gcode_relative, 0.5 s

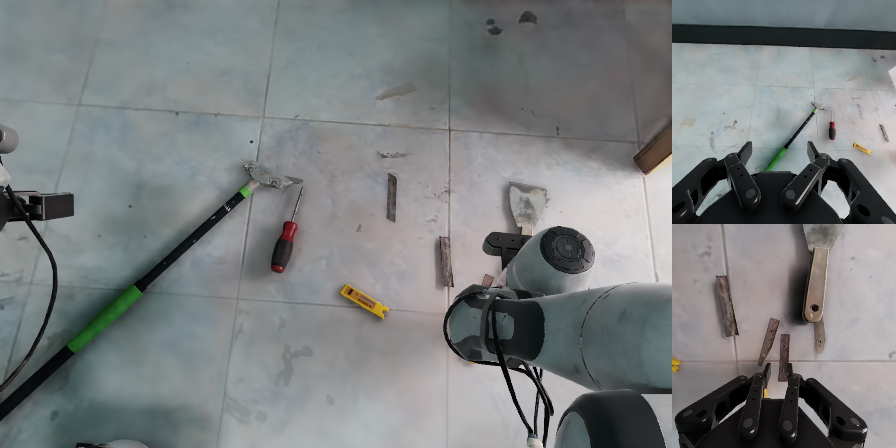R 332 -323 34, -1 -1 -100, -4 -100 1, 31. L 349 360 390, 47 -2 -88, 2 -100 3, 89. Camera 75 -49 1090, 36 3 -93, 8 -100 0

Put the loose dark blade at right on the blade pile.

T1 G91 G1 X0.0 Y-0.6 Z-12.4 A0.0 B0.0 C0.0 S31.4
